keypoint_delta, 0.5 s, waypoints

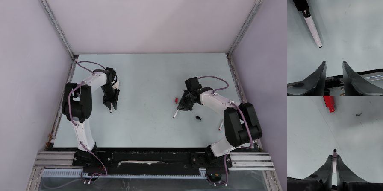R 176 907 459, -24 92 32, 84 36 -40, 8. L -212 919 472, 11 99 -10, 99 -12 -11, 26. Camera 974, -3 86 51, 100 3 0

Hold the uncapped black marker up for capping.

R360513480444432551417442555 L584482490575420405606474443
